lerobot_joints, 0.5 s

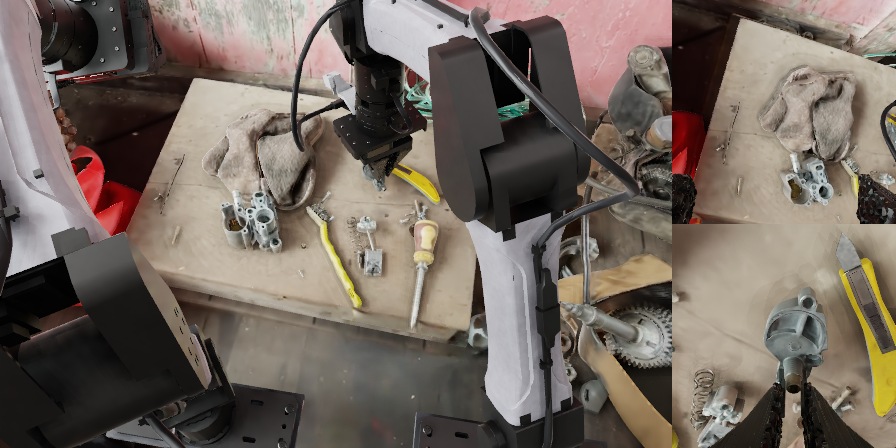R joints 29 126 100 -71 1 -8, 344 14 55, -10 -8 -99, 59 -81 0, 12. L joints 34 73 82 -70 23 15, 273 276 286, 58 -7 -81, 16 -97 20, 75. Camera -117 1 701, 49 8 -87, 15 -99 0
{"right_j1.pos": 28.6, "right_j2.pos": 125.6, "right_j3.pos": 99.6, "right_j4.pos": -70.9, "right_j5.pos": 0.9, "right_j6.pos": -8.4, "right_grip.pos": 13, "left_j1.pos": 34.2, "left_j2.pos": 73.0, "left_j3.pos": 82.3, "left_j4.pos": -70.3, "left_j5.pos": 22.5, "left_j6.pos": 14.8, "left_grip.pos": 80}

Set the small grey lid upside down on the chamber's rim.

{"right_j1.pos": 23.0, "right_j2.pos": 110.5, "right_j3.pos": 87.6, "right_j4.pos": -62.4, "right_j5.pos": -11.7, "right_j6.pos": -22.5, "right_grip.pos": 8, "left_j1.pos": 31.9, "left_j2.pos": 60.4, "left_j3.pos": 59.0, "left_j4.pos": -45.8, "left_j5.pos": 37.7, "left_j6.pos": -11.4, "left_grip.pos": 80}
